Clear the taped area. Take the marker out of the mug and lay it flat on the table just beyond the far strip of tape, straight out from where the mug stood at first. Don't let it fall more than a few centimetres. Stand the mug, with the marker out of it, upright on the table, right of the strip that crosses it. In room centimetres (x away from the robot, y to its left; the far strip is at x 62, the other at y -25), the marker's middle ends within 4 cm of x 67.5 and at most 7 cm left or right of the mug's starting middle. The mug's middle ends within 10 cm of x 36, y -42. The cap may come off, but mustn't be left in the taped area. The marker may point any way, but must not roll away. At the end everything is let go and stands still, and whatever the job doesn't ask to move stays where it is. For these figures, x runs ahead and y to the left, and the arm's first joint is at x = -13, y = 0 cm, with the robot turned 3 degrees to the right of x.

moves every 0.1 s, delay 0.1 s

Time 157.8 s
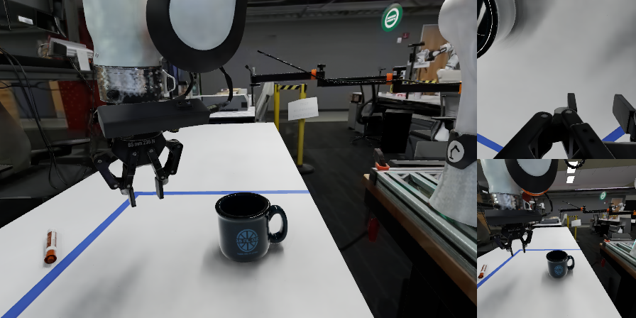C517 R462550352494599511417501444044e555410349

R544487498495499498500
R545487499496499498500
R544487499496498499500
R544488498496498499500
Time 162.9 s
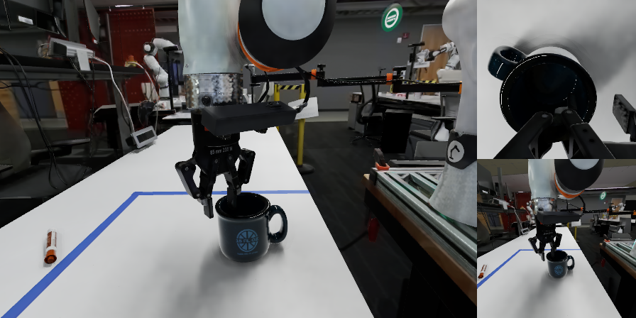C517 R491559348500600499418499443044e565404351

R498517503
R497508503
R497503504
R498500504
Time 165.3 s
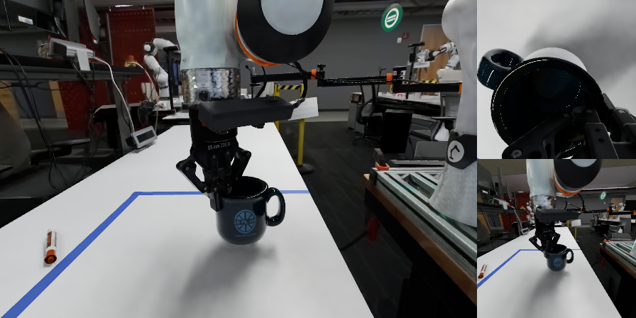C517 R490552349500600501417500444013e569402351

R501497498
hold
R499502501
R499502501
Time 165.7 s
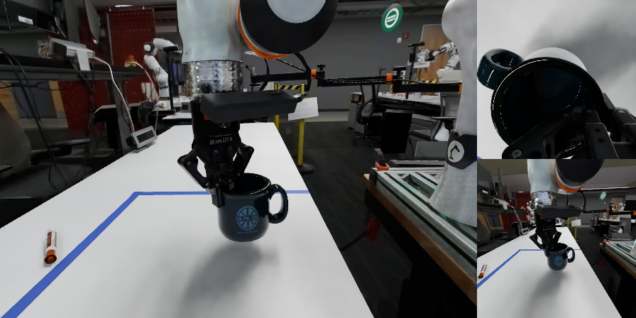C517 R491551349500600500417500444013e571401351

R498502501
R497502510
R496502518
R494502532
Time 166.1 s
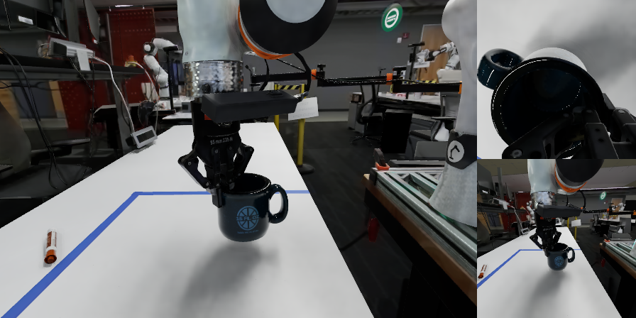C517 R491551351500600500418500443013e571401351

R492502544
R490502551
R488502553
R487503553
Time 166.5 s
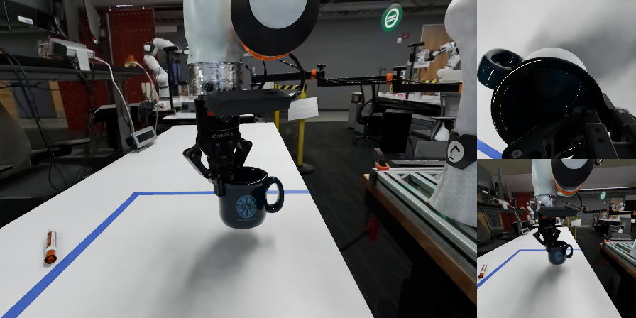C517 R490550363499600500418499443013e570401354

R486504551
R487506540
R487507541
R487507543
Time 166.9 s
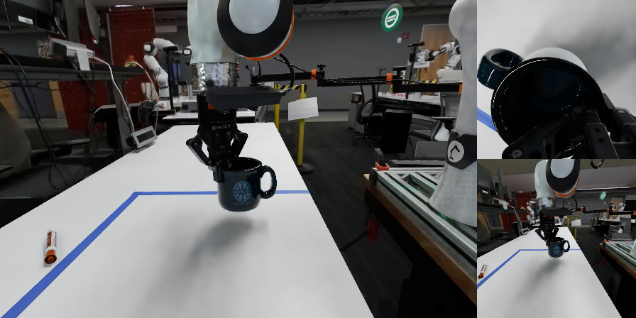C517 R489550376499600500418499443013e570402357

R487507548
R488507542
R488508544
R487508546
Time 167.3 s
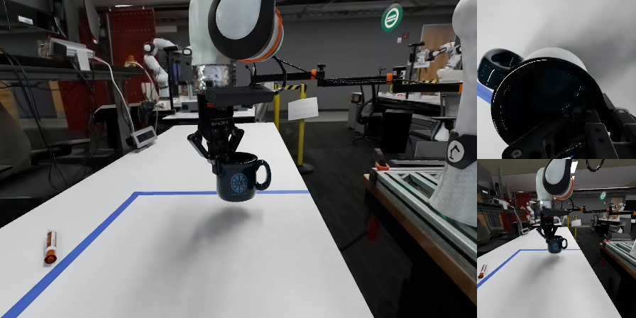C517 R487550389499600500418499443013e567404361

R486508550
R488508543
R488509545
R488510547
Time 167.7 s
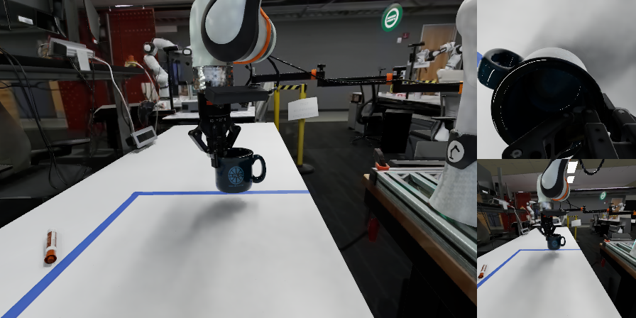C517 R486550399499600500418499443013e565406365

R487511551
R488511544
R488512546
R488512548
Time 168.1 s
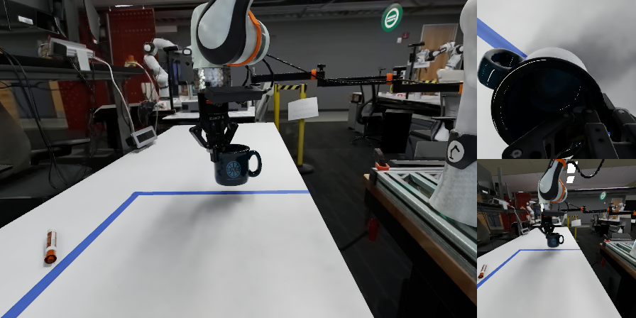C517 R484550411499600500418499443013e562408369

R488512552
R490512546
R490514547
R489515549
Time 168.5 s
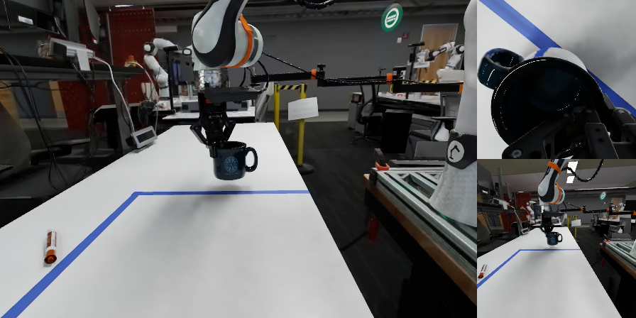C517 R482551423499600500418499443013e560411373

R488516553
R490515546
R490518548
R490520546
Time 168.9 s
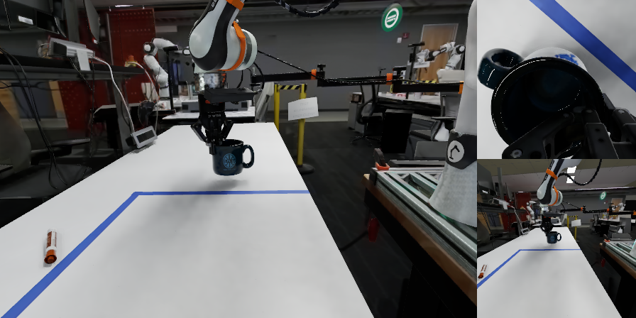C517 R481552435499600500418499443013e557416379

R490520545
R491520543
R493519535
R494520529
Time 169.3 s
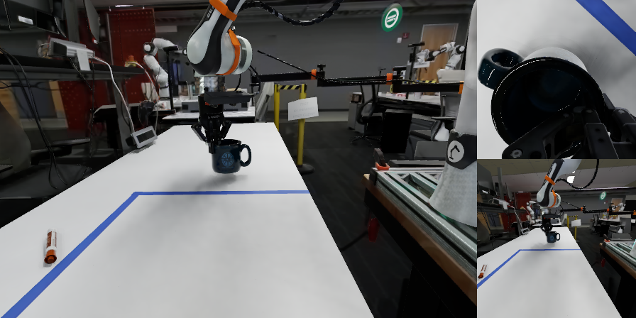C517 R479555446499600499418499443013e554421383

R495521524
R496521521
R497520519
R498519518
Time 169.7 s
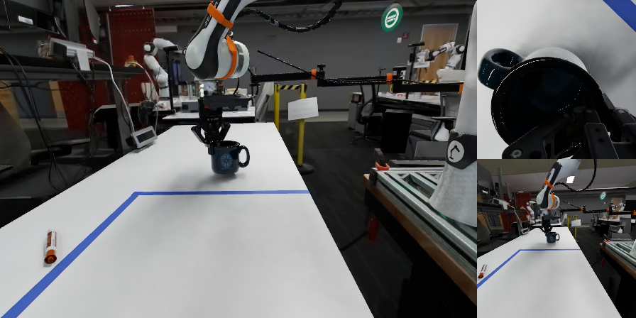C517 R478557449499600499418499443013e552424386

R498519518
R499518517
R499518517
R500516515
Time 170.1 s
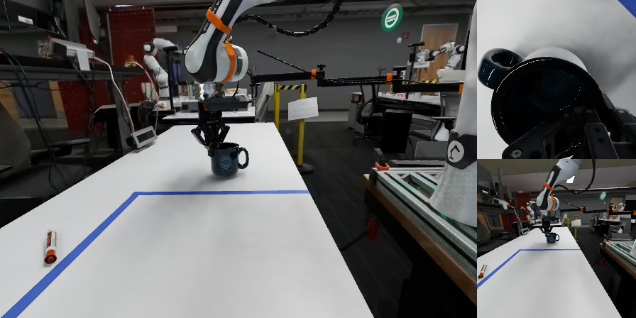C517 R477559451499600500418499443013e551426387

R500515512
R500513510
R500512509
R501512509
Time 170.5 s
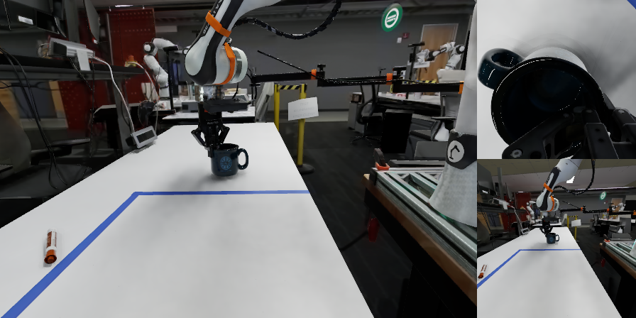C517 R477560452499600500418499443013e551427388

R501512508
R501511508
R501508506
R501504505
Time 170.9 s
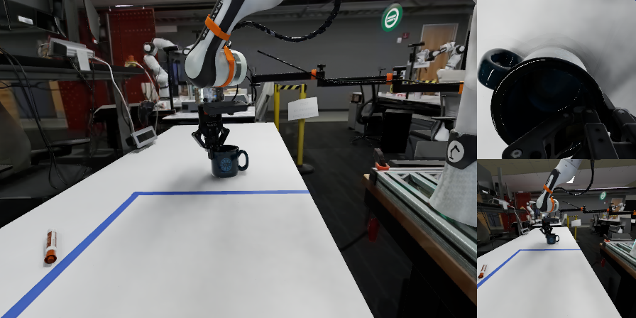C517 R477562454499600500417499444013e550428389

R502504502
R502504500
R502504500
R502504499
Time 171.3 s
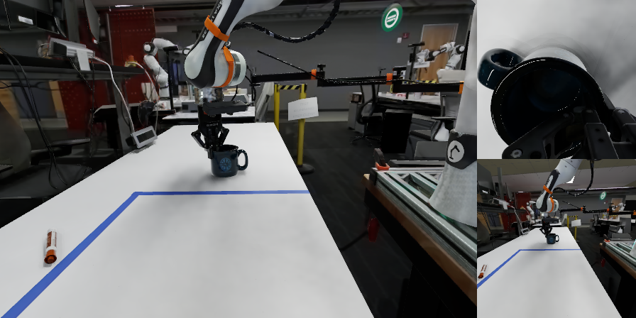C517 R477562454499600500417499444013e550429389

R502504499500500499540
R502503499500500499540
R502503499500500499540
R501500500500500500540
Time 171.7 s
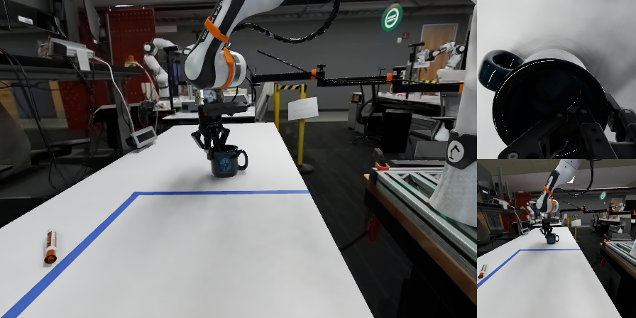C517 R478563454500600499417500444031e550429389

R499489500501500500540
R498479500501499500540
R499458499501500500540
R501439497500500500532
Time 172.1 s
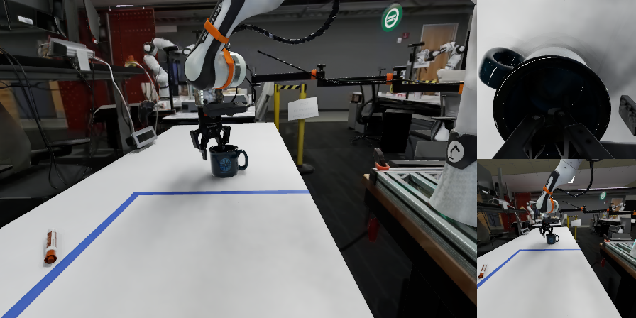C517 R477561455500600500418500443065e550428389

R503430495500500500524
R504429493500501500515
R506450492499501500506
R507471491
